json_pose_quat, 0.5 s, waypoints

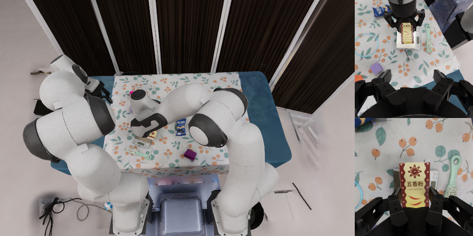R 377 200 88, -2 3 -100, -95 30 3, 52. L 425 393 239, -15 -40 -91, -93 36 0, 85. Camera -185 10 1137, 53 1 -85, 1 -100 0
{"right": {"position": [0.377, 0.200, 0.088], "rotation": [0.001, 0.592, -0.806, -0.017], "gripper": 0.052}, "left": {"position": [0.425, 0.393, 0.239], "rotation": [0.178, 0.553, -0.804, 0.124], "gripper": 0.085}}

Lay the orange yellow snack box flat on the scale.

{"right": {"position": [0.388, 0.211, 0.051], "rotation": [0.001, 0.566, -0.825, 0.000], "gripper": 0.053}}
